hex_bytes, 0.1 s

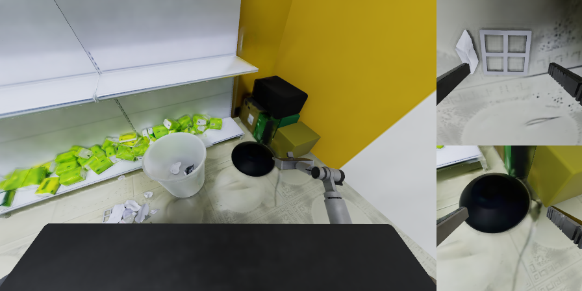R 393 694 508, -1 68 73, 100 -1 2, 92. L -641 933 -101, -1 100 2, 98 0 21, 92. Base. Camera 1023, 0 75 66, 100 0 0

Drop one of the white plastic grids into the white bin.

8008008008008008000007FC7F47FC7FC80180D000800800800
